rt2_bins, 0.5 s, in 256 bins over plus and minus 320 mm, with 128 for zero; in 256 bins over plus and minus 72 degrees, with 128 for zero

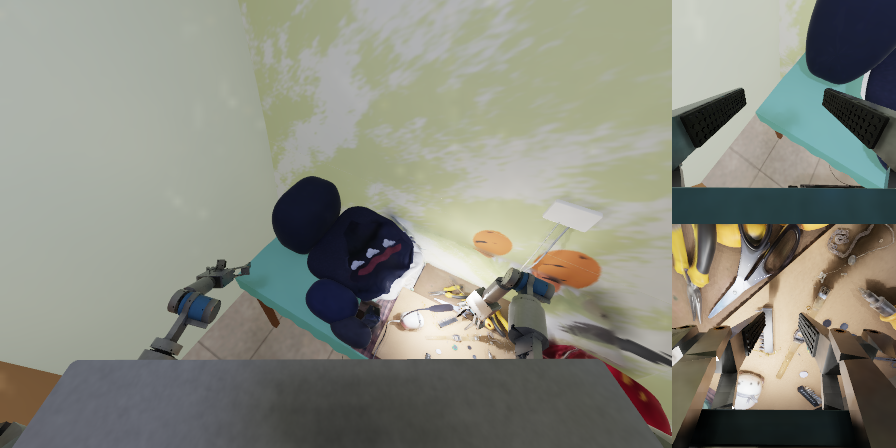R 402 -516 53, 1 0 -100, -94 -34 -1, 45. L 570 402 223, 75 1 -67, 1 -100 0, 93. Base. Camera 51 -1 1011, 69 0 -73, 0 -100 -1

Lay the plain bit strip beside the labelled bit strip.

0 131 132 124 128 128 127 126 128 128 128 128 128 128 1 128 128 128
